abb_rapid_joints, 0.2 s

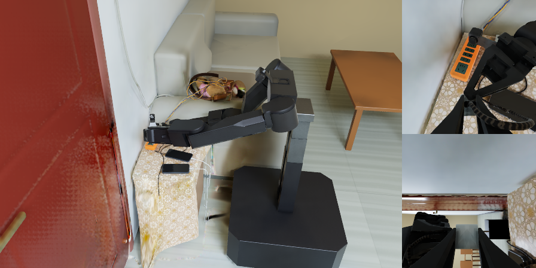R joints -38 0 5 -39 -93 13 52, 630 -38 122, 57 82 0, 0 0 -100, 28. L joints 72 -7 -88 25 60 -53 -11, 628 -17 156, 21 -76 -61, -97 -26 0, 14. Camera 162 1500 1239, 11 -82 -56, -99 -14 0
T_ROB_R: MoveAbsJ [-38.1,-0.4,5.3,-39.1,-92.8,12.9,51.5], vmax, fine, tool0;
T_ROB_R: g_MoveTo 27.7;
T_ROB_L: MoveAbsJ [72.3,-6.7,-88.1,24.9,60.2,-52.7,-10.5], vmax, fine, tool0;
T_ROB_L: g_MoveTo 14.3;

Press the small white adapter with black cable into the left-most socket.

T_ROB_R: MoveAbsJ [-38.1,-0.4,5.3,-39.1,-92.8,12.8,51.6], vmax, fine, tool0;
T_ROB_R: g_MoveTo 40.3;
T_ROB_L: MoveAbsJ [72.3,-6.9,-88.0,25.3,60.2,-52.5,-10.6], vmax, fine, tool0;
T_ROB_L: g_MoveTo 0.0;
